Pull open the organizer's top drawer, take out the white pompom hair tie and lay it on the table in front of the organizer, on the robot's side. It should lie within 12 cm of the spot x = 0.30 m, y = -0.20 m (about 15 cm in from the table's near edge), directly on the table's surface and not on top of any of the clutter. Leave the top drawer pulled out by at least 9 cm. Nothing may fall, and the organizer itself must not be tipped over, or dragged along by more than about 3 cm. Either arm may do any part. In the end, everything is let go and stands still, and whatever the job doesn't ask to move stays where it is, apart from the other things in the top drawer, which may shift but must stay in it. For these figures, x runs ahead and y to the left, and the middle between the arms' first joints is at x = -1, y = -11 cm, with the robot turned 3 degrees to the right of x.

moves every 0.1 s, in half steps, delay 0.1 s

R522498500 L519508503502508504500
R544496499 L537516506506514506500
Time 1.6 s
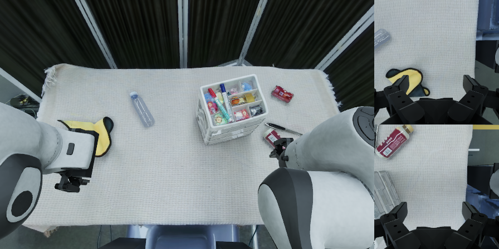C569 R563636269502600498497498400085e556550152 L438633276502600504496504400085e431552155

R566494499 L564528509508524510500
R582494497 L583540510508532513500
R582494497 L585548507507532514500
R580496496 L585552509507534514500
R579496498 L584554511508534517500
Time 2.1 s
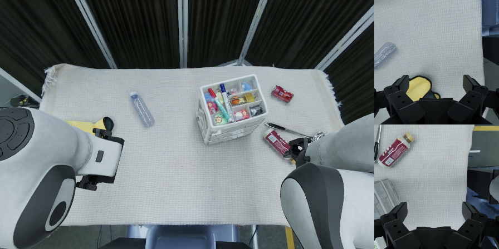C569 R575634268500600499495499400085e555550152 L452636278497599511479510403085e430551156

R576496498 L579554515508532517500
R578498499 L579554515507534519500
R581498502 L581554516508534520500
R579500501495496497500 L578554517508534517500
R583502503495498497500 L581554516509534518500
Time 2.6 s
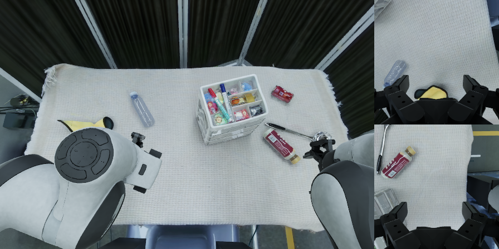C569 R587633267501600500496500400085e555550153 L468643280491598519458513410085e432549161

R585502502495498497500 L581554516509534518500
R580502503495498497500 L576552515508530517500
R582502504495496497500 L580552518508532517500
R584500504497496498500 L585550521509532518500
R577502504 L578544521508530517500
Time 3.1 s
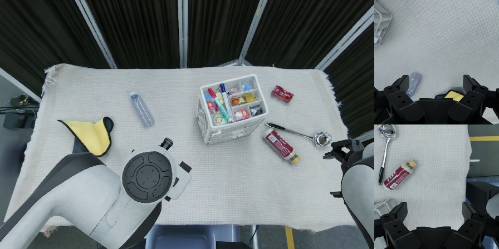C569 R599632267501600500495500400085e556549156 L480649282487595528439514422085e435546168

R570502504 L584544523508530517500
R561504503495498497500 L586546527508532517500
R548504504495498497500 L576542527507528514500
R534506504495496497500 L579546529507530514495
R524506504495496497500 L582548532509534516495
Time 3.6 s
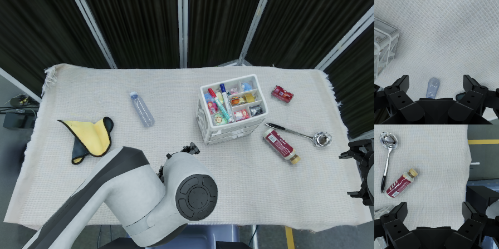C569 R608631267500600500495500400085e557547159 L495655284484591538423512438085e440544178

R518506502495496497500 L569542530507528512495
R516506501495496497500 L576544527503524509500
R516506501495496497500 L581546530502520508500
R516506501495496497500 L590548534504520508500
R513506502 L575544529501514506500
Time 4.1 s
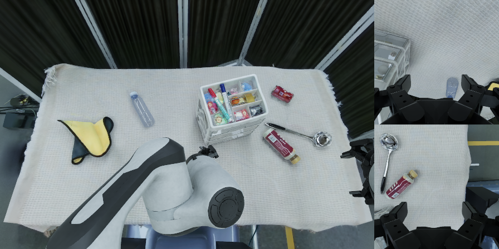C569 R609631267501600500496500400085e558547160 L507660287484587546412508454080e445544190

R509504501 L576548530501514506500
R506502502 L579548534500514507500
L584550537503516509500
L574544530500512507500
R498498496 L571544527501512506500
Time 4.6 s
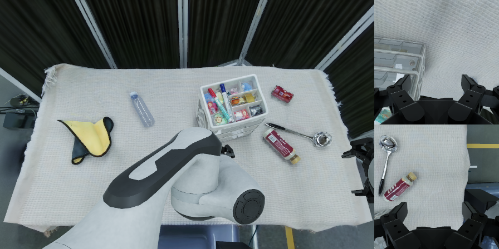C569 R611632268502600498497498400085e558546162 L520666292485585551407505465080e449546207

R498498496 L565542525501512506500
R498498496 L559536523503512507500
R495498497 L553534521504510505500
R495498497 L545530519504508505500
R495498497 L532524517502506504500
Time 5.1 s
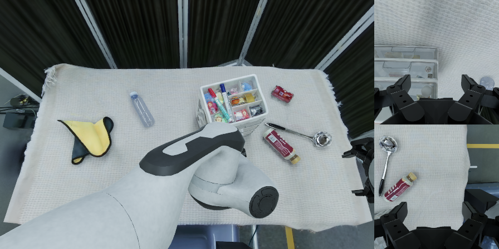C569 R611632268502600498497498400085e558546163 L530670295487584553404502473080e452550220

R495498497 L526522515502504504500
R495498497 L523520516503504502500
R495498497 L523520516505506503500
R495498497 L524520514504506505500
R497498498 L524522514502504504500
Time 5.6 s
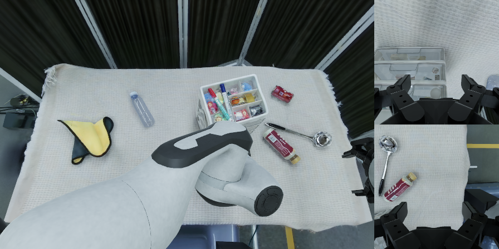C569 R611632268502600498497498400085e558546162 L534672297488583555403501477080e453552224

R497498498 L523522513
R497498498 L518520512
L514518512
L510516509
L509514508
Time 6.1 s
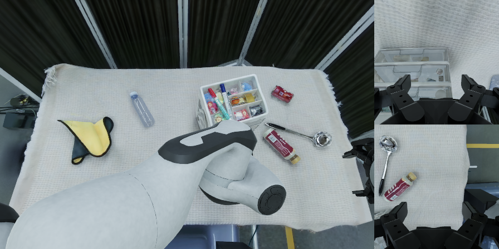C569 R611631267502600498497498400085e558546162 L536673298488583555402501478080e455554226

R497504501 L507512507
R497504501 L507512507
R497504501 L507512504
L508512503
L503508502
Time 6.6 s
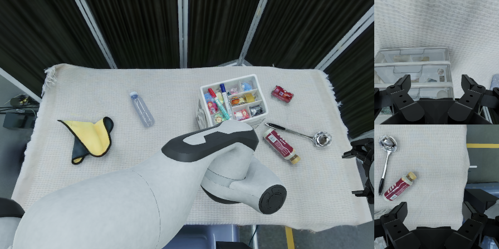C569 R611632267502600498497498400085e558546162 L537674299488582556402500479080e455554227

hold
hold
L497494501
L498494499
L498494499
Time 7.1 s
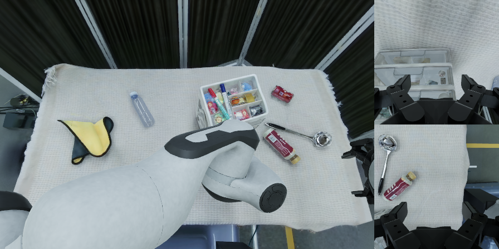C569 R610632267502600498497498400085e558546162 L537675299487582555402500478080e456556229

L497494498
L497496498
L497496498
L497496498
L497496498
L493500514
L490504529
L489504531
L490508537
L495510535
L499514533
L501516530
